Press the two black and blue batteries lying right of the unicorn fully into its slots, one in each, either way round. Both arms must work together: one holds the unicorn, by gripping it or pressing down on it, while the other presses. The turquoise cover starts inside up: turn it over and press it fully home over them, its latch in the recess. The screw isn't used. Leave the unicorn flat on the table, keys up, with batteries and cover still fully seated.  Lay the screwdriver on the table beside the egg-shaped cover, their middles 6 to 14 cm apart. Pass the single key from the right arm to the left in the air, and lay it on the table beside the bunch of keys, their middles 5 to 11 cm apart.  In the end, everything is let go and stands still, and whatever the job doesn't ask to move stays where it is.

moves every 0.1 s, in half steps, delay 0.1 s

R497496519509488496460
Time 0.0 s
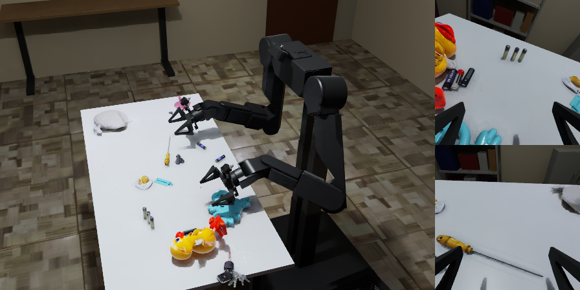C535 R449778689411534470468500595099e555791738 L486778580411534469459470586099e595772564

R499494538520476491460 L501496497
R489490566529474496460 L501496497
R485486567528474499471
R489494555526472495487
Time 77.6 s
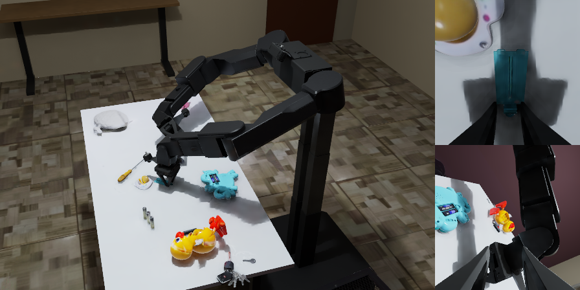C535 R460764646546497411449417477037e478731747 L451799621499600500544500590027e511716584

L506506499
L507506497499500498495
L506506499499502498495
L505506502502502499493
L504506500500500500493
L504504500499500498493
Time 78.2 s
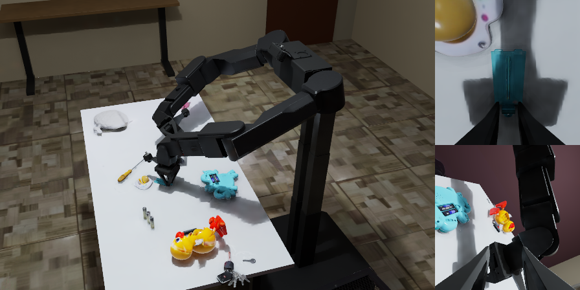C535 R460764646546497411449417477037e478731747 L451800621499600500545500589019e511716584

L505506502501502497493
L503504501502500499494
L501504497500498500495
L502504499499498498495
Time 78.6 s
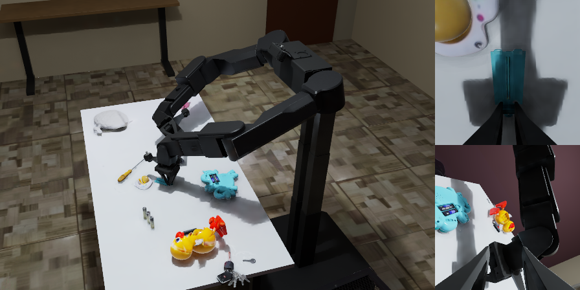C535 R460764646546497411449417477037e478731747 L451800621499600500546500589013e511716584

L503504501499500498495
L502504499500500500506
L503504497
L503504497
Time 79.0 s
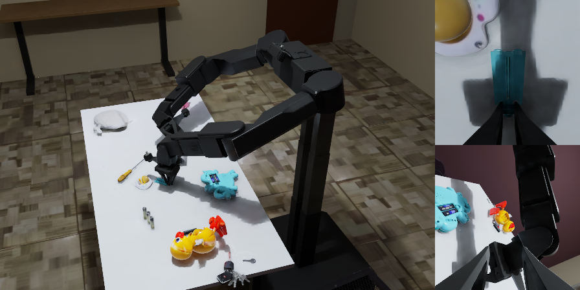C535 R460764646546497411449417477037e478731747 L451800621499600500545500589012e511716584

L503504501
L503504501
L503504501
L502504499
L502504499
L502504499
L502484499504498498490
L501462502507494497490
L506456508519488494490
L505454507528482495490
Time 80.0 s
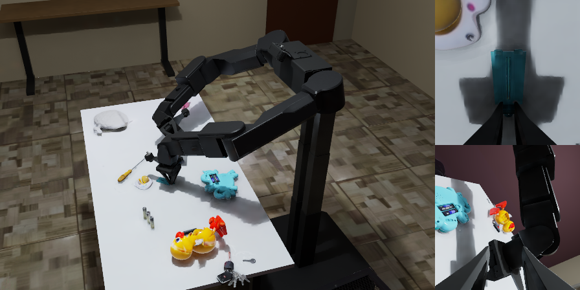C535 R460764646546497411449417477037e478731747 L453799623504600504543495590012e512716583

L503454501531478496490
L504458500531478496490
L507460506532480493490
L508460508532480493490e521496467
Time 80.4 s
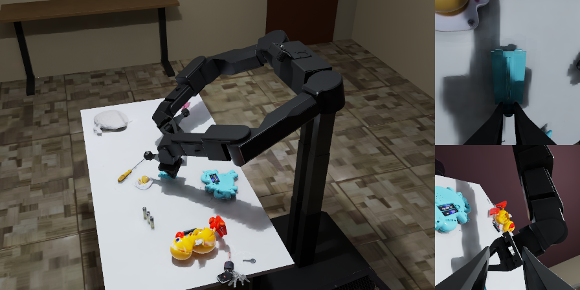C535 R460764646546497411449417477037e478731747 L456793625508596525529473592012e516716577

L502456506530478494490e521494467
L504454498528480495490
L502452504533480495490
L506458504532480493490
